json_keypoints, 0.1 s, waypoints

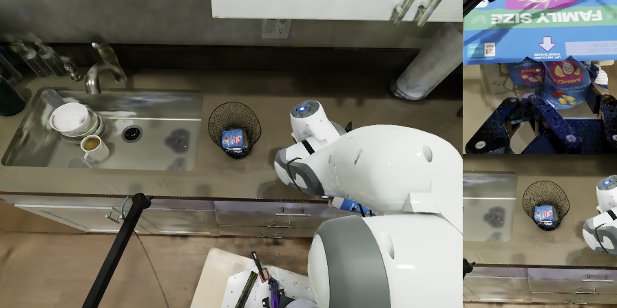R 442 26 31, -3 -44 -90, -100 6 0, 57. Camera 41 236 813, 45 14 -88, 29 -96 0
{"arm": {"points": [445.6, 78.7, 138.3, 480.4, 23.6, 30.4, 403.4, 28.3, 30.7]}}

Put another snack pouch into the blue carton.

{"arm": {"points": [444.8, 63.9, 139.7, 472.4, 11.5, 30.5, 408.2, 14.3, 31.9]}}
